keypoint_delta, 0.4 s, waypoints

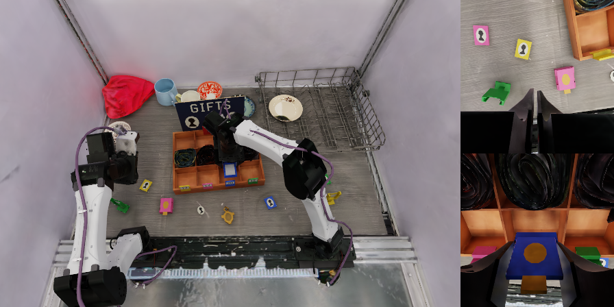R -20 884 462, -4 98 21, 100 2 9, 47. L -325 785 372, 8 83 55, 99 1 -15, 0. Camera 978, -2 87 50, 100 2 0

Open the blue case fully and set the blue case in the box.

R496507499547502503455500495 L500499501500500501500500501
